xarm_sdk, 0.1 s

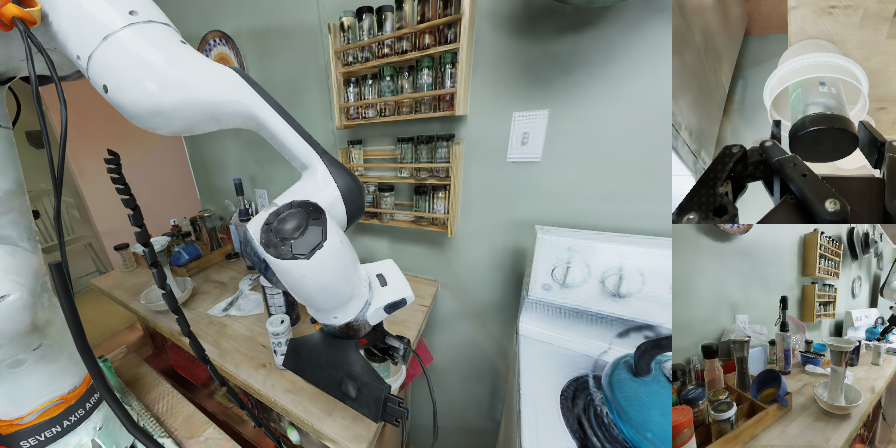R 342 -386 93, 48 -2 -88, 4 100 0, 64. Camera 8 -547 482, 77 53 -35, 54 -84 -9
arm.set_servo_cartesian([341.6, -385.6, 92.9, 180.0, 28.6, 177.8])
arm.set_gripper_position(622)

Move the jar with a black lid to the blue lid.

arm.set_servo_cartesian([341.8, -386.9, 90.9, 179.9, 28.1, 177.9])
arm.set_gripper_position(225)
